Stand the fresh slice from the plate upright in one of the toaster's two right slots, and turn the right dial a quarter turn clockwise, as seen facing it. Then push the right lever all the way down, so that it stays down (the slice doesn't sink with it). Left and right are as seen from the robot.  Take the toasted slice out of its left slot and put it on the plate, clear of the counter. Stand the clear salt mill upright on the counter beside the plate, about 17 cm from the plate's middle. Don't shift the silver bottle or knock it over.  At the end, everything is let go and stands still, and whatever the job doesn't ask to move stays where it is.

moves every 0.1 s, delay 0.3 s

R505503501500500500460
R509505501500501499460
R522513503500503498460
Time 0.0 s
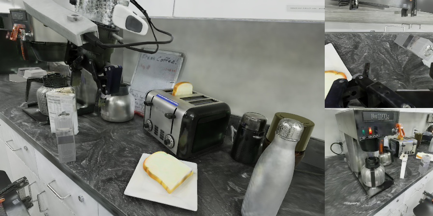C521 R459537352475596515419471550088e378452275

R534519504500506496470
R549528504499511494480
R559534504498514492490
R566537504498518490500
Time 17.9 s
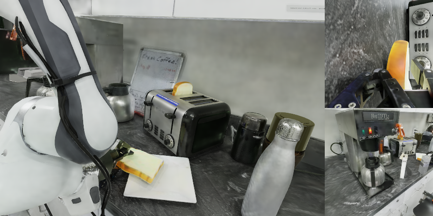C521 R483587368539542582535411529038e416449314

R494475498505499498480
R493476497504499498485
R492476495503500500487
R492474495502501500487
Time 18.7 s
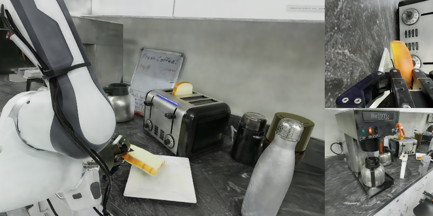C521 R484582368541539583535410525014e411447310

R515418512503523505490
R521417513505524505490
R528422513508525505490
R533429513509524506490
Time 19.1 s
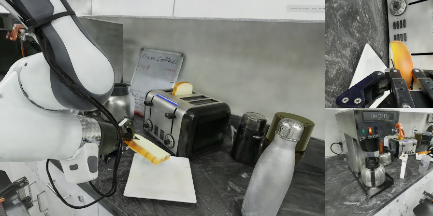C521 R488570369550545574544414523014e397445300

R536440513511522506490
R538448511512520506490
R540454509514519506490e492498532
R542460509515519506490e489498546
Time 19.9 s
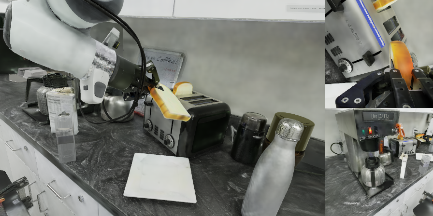C521 R504534381572539558558421481014e383445301

R549469519530515511490
R550471520532514511490
R550476522533512512490
R549480523534510512490
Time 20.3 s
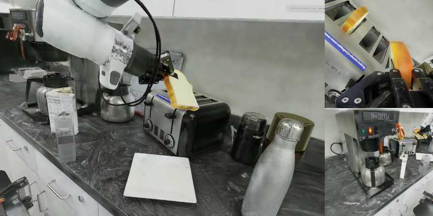C521 R513526388576534555561433458014e382446314

R548485524534508513490
R548489525533507513490
R546493523529506511490e534509527
R545495521525505509490e530512530
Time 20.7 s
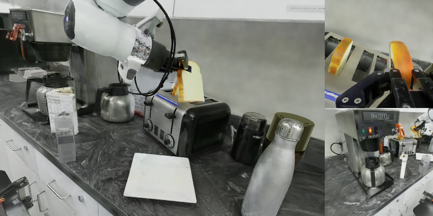C521 R524520397578528556562459433014e388447324

R539497514518504506490
R532499508511503504490
R523501500505502501490e501512530
R518502496e496510528
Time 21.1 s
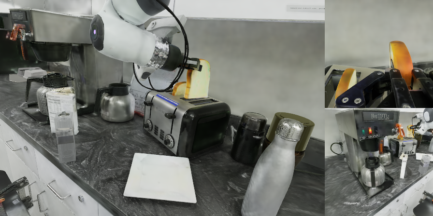C521 R535518408577520560563493422014e398449330

R514504494498501497490
R512505494496501496490
R511504493496500496490
R511503492496500496490
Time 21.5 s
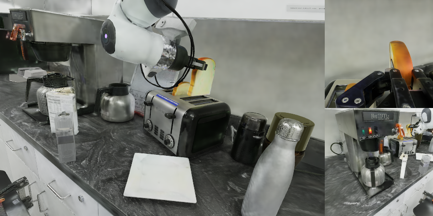C521 R539517410577518561561505421014e402450333

R510503492496500497490
R507503495497500498490
R503503498
hold
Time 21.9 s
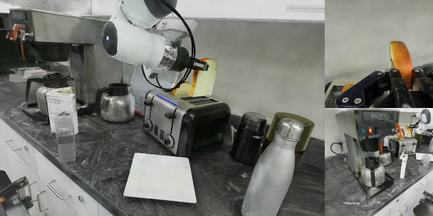C521 R541518410578517560561503421014e400451337

hold
hold
R500498500
R500498500
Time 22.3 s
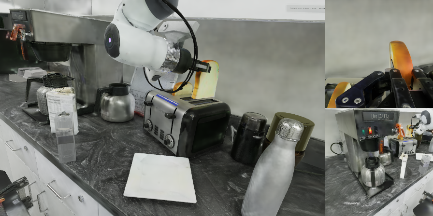C521 R542519409578517560561500421014e400452339

hold
hold
hold
hold
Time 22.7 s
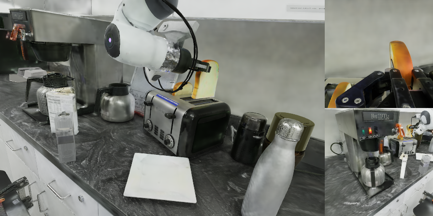C521 R542519409578517560561500421014e400453340

R501500501
R502501502
R504501503e495507515
R505501504e493510520
R504505503
R504510502
R503515501
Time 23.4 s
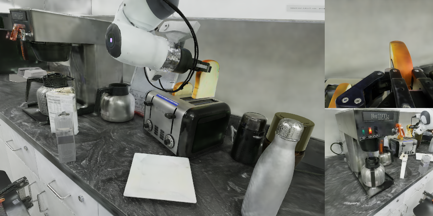C521 R543519409578517560561501421014e400453340

R502519501e488519534
R503526500498501500490e489522537
R503533499496501502490
R504539499495501503490
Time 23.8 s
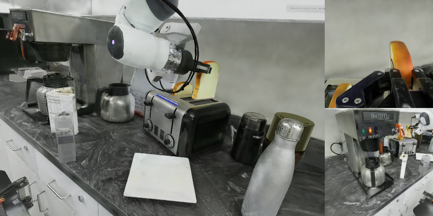C521 R543520410578517561562502421013e399455344

R505543500494501504490e498527538
R506543500494501504490e499528537
R507543500494501504490
R507536501495500503490
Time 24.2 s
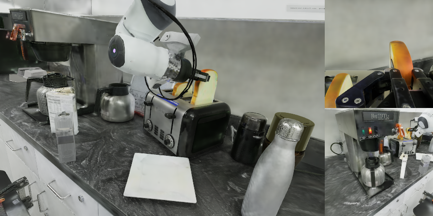C521 R543528411577521560561502421013e398459351

R507527502496500502490
R507515502e498518520
R506505502e497514515
R505501501
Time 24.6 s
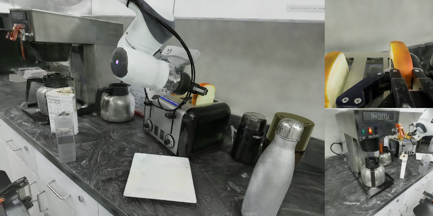C521 R544541410576528559561501421013e399464358

R504500501
R503500500499500499527
R503500500499500499527
R503500500499500499526
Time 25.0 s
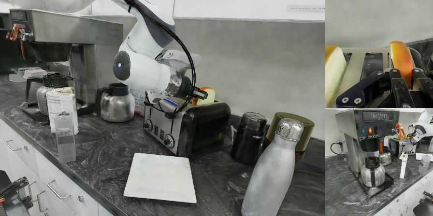C521 R545543411576529558561501421013e399467360

R502500500499500499517
R501499500499500499507
R500498500
R499497500
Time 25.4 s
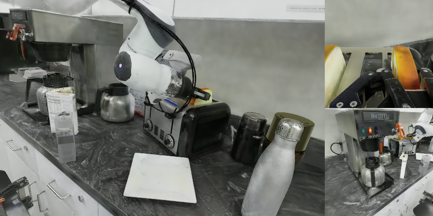C521 R545544411576530558561501421037e399468362

R498497500
R498498500
R497499500
R498500500
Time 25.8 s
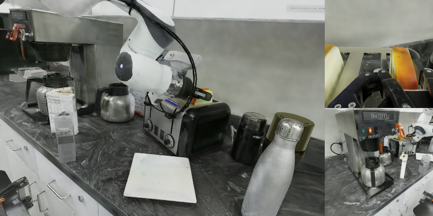C521 R546543411576529558561499421040e399469363

R498501499
R498501499
R498501498
R498501498
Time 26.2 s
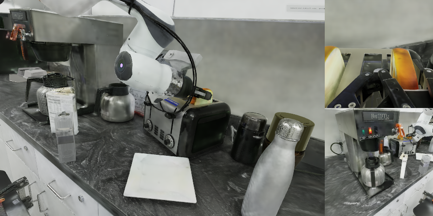C521 R546543411576529558561499421040e399469363

R498501498
R498501498
R499500499
hold
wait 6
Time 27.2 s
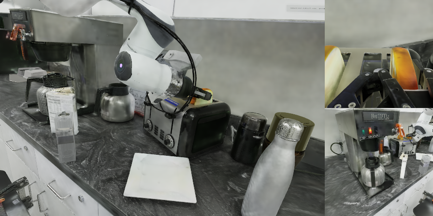C521 R546543411576529558561500421040e399469363

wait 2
R496500497
R492498494
R482494486
R475489480e475485485
R464488473496502501500e466482480
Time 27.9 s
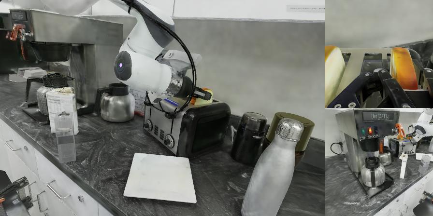C521 R545543411576529558561500421040e398468362

R457489470492502502500
R448496466487504504500
R442501464484505505500
R439509464482505506500e452490474
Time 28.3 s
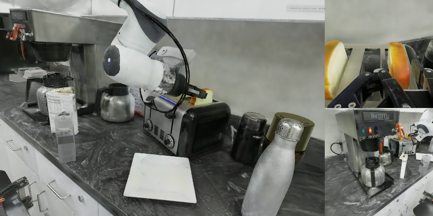C521 R538541405576531556560498420040e392465358

R439515464481504506500e455493475
R443524466480503507500
R447529467481503507500
R458541474483501508500
